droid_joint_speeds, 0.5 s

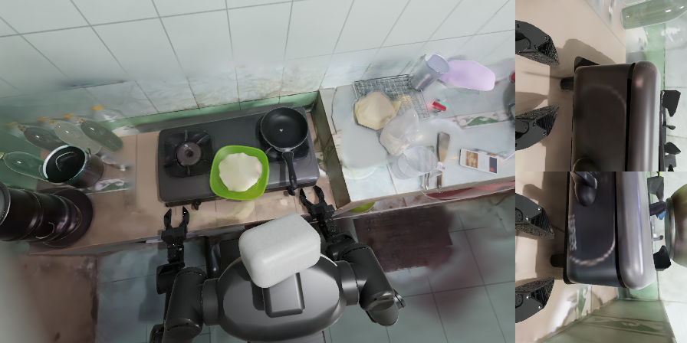R joints 30 -24 12 -93 -20 -19 -2, 364 -251 34, 93 16 -32, 15 -99 -5, 57. L joints 37 22 8 -92 25 -15 -3, 340 411 31, 93 6 -36, 6 -100 -1, 57. Camera 119 37 1236, 29 -4 -96, -13 -99 0

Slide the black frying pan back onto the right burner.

[0.17, 0.00, -0.07, -0.15, 0.03, -0.01, 0.01, 0.37, 0.18, -0.01, 0.04, -0.15, 0.01, -0.03, 0.01, 0.37]
